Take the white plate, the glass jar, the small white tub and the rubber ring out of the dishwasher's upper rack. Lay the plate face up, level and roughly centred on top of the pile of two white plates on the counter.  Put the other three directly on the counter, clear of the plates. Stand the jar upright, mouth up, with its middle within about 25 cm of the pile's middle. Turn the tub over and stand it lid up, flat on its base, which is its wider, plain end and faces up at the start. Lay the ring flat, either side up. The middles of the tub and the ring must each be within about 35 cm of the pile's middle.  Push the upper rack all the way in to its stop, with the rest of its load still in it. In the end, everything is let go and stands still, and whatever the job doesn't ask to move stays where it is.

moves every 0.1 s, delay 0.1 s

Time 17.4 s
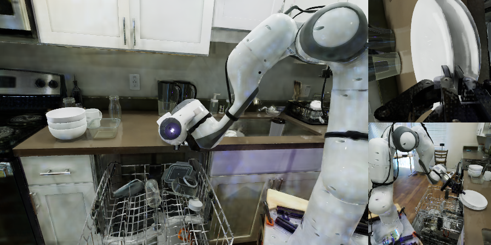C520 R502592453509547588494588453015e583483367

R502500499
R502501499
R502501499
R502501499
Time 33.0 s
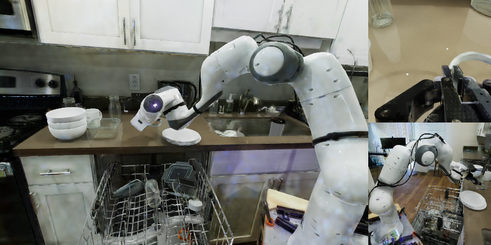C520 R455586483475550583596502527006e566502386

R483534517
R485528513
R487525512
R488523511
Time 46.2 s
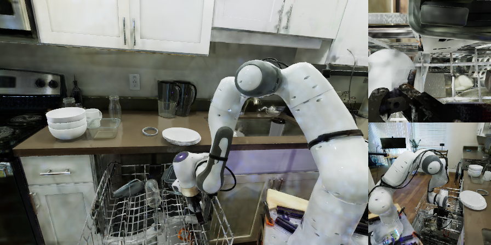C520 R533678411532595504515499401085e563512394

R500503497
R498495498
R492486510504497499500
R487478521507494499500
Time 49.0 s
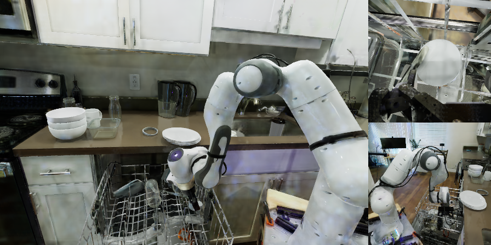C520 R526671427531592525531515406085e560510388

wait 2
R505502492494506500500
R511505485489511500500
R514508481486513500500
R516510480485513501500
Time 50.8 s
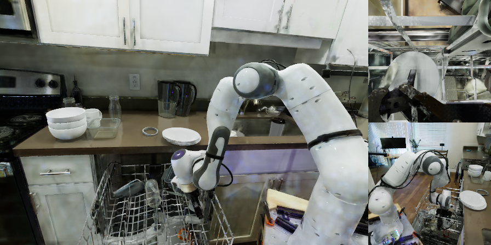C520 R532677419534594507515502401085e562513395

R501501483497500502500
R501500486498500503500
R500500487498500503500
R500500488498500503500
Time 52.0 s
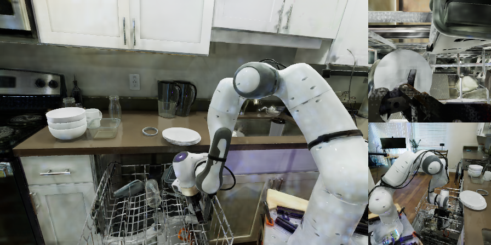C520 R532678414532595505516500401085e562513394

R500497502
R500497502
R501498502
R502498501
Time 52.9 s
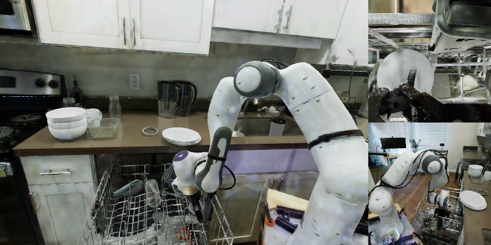C520 R532677414532595505515500401085e562512394

hold
hold
R498491500
R494483500
R490481509504497499500
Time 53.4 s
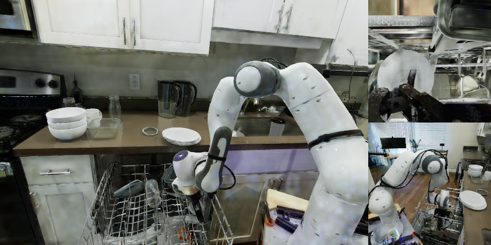C520 R532676415532595505515500401085e562512393

R488482515506494500500
R488486518508492500500
R492492515507493499500
R493497516507493499500
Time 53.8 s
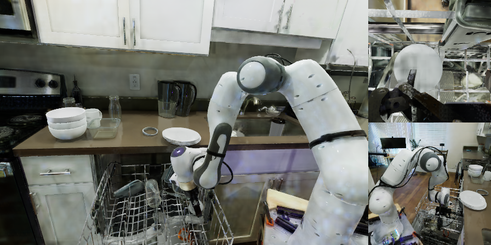C520 R529671418532594511521504402085e563509391

R493500516507494499500
R493501518507495500500
R492501518507496500500
R491502517507496501500
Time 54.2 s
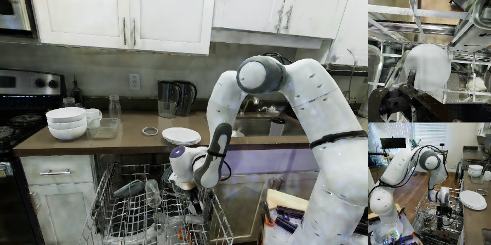C520 R529670422532593516526508404085e562508389

R490502516507496501500
R490503515507496501500
R490504512506497501500
R491505509505498501500
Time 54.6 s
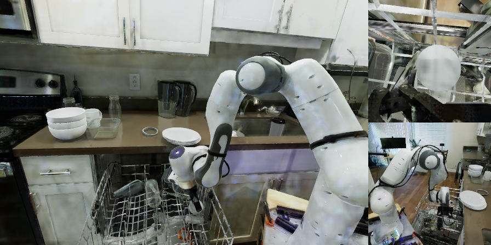C520 R528670425532592521529512405085e561509388

R492505507504499501500
R492506506503499501500
R493506506503499501500
R493506506503499501500
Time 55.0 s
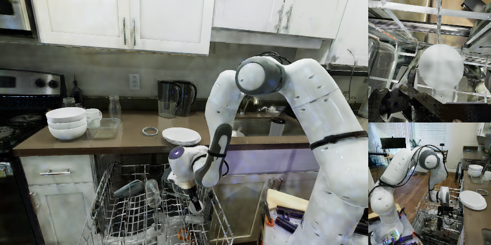C520 R528669425531592523530513406085e560509388

R494506504
R496507502
R497506501
R499505501
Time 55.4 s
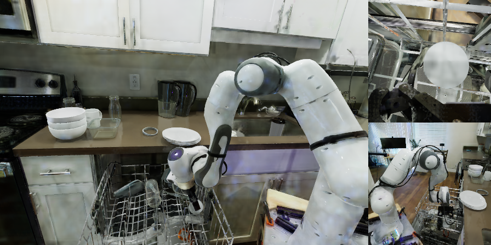C520 R526670426531592525531515406085e560510388

R499502500
hold
hold
hold
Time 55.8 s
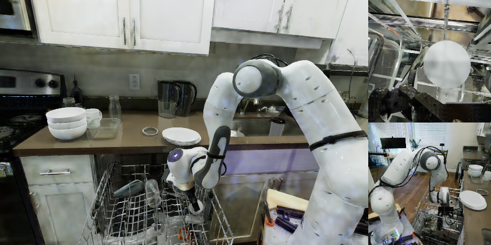C520 R526671427531592525531515406085e559511388

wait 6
R504506502
R506512503
R507517505
R508520504
R506520504
R503518504
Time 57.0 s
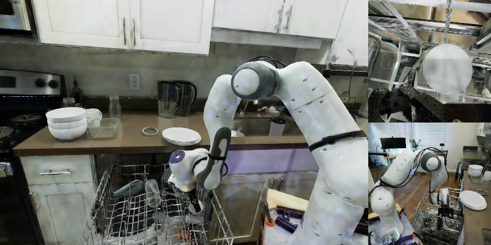C520 R529675427531592525531515406085e558513389

R501516505
R500515505
R500515505
R500514505
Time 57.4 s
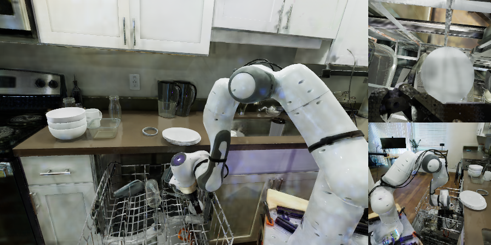C520 R529678428531592524531515406085e557515390

R500512504
R499509504
R498507503
R498506503
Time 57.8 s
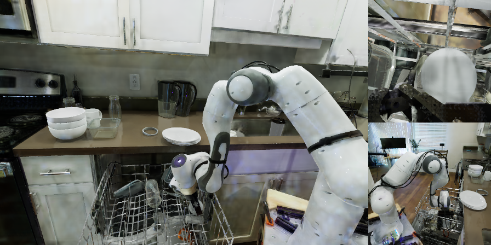C520 R530679428531592524531515406085e557516391

R498505503
R499505502
R499505502
R500504501
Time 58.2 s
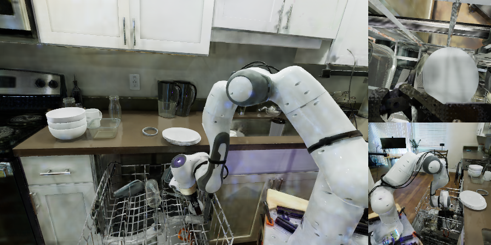C520 R530680429531592525531515406085e556517391

R500503501
hold
hold
hold
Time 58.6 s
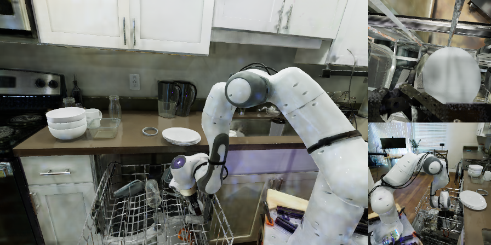C520 R529681429531592525531515406085e556518391

hold
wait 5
R500498499500500500460
R500498499500500500460
R500498499500500500460
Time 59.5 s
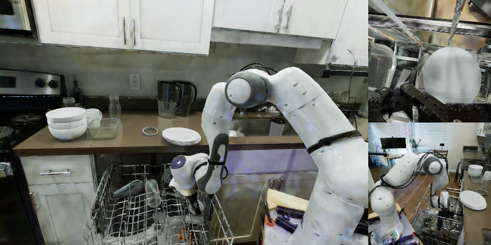C520 R529681429531592525531515406074e556518391

R500499500500500500460
R500499500500500500460
R500499500500500500460
hold
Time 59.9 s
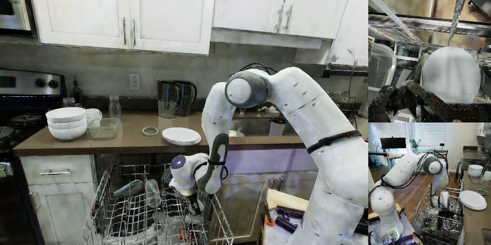C520 R529681429530592525531515406073e556517391

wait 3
R498487499
R495475498
R494459497
R496447495
R500437493
R503432491498501498490
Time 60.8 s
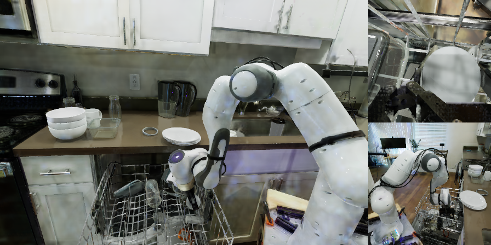C520 R524670430528592527531518407073e560510388

R503430490499504499490
R501429489500506501490
R497435487504511505490
R492440486506514507490
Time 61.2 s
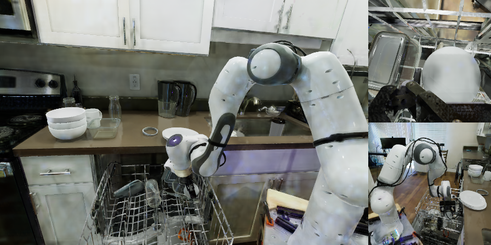C520 R520651429526592529525522406073e567498381

R491449485509518509490
R489456484510520510490
R487461483511521510490
R487462485511521511490
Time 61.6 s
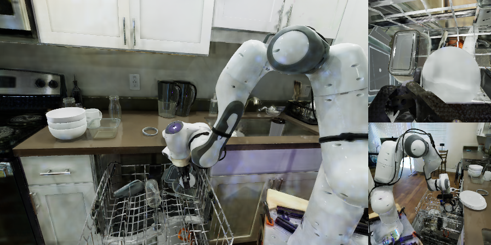C520 R513637426520592534505534406073e573491374

R486463488512521511490
R487462491512520511490
R487462493513520511490
R486462494513520510490
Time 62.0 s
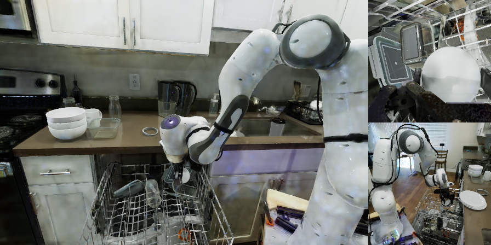C520 R506627423515590541481543412073e576487367

R486462494514520510490
R484462495514520511490
R482461496514520511490
R481462497514520511490
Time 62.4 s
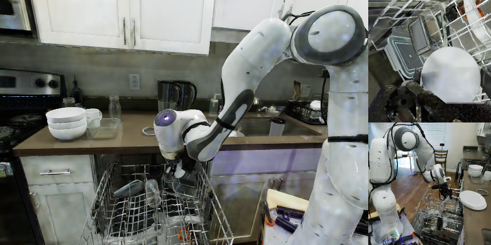C520 R500617420512586550458550424073e578484362

R480462498514520511490
R479463498514520511490
R478464500514521511490
R477465502514521511490
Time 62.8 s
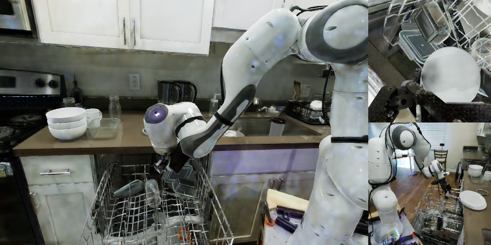C520 R493607418512580559437552442073e579483359

R476467506514520511490
R474470510514520511490
R472474516513520511490
R470479520513520510490
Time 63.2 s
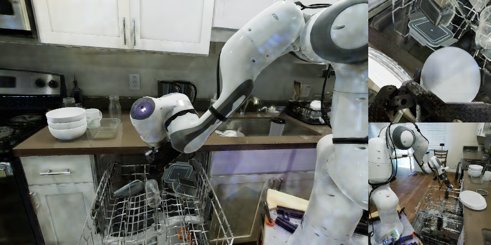C520 R486595420513573567420548463073e577484357

R469484528513520510490
R467487534513520509490
R474494528509515506490
R475498532508514505490
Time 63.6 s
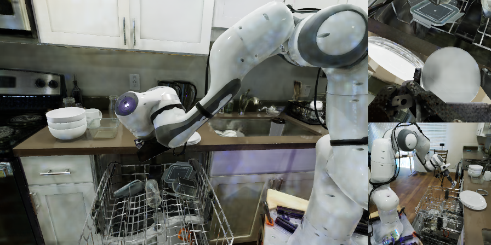C520 R478589428517567572410540484073e571487358

R475499535508514505490
R476498537509514505490
R474498540509514505490
R473499541509515505490
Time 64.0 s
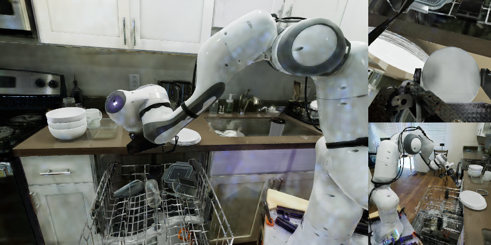C520 R473586438521563575405532499073e564493361

R473500539509514505490
R473506541508514505490
R475511540508513504490
R477515538507511503490
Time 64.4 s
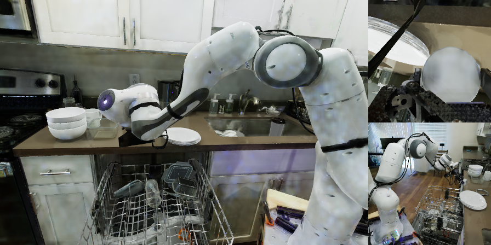C520 R466585450525558577404524513073e556501365

R482521532504508501490
R487524524502505499490
R492525519501504498490
R496523515500503498490
